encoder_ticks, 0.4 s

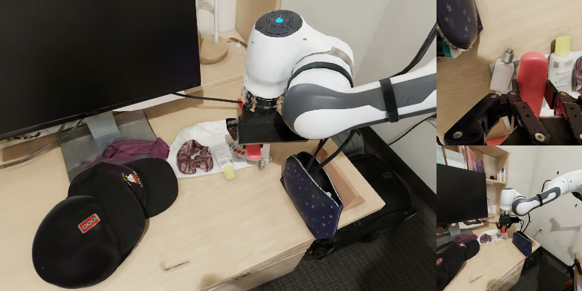R joints -46 54 64 -102 -61 122 70, 663 74 85, 9 -3 -100, 47 88 1, 38. Camera 316 398 686, 51 -33 -79, -54 -84 0
1528,2663,2773,891,1359,3431,2848,38

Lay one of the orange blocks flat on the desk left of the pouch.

1506,2588,2833,675,1261,3531,2858,26
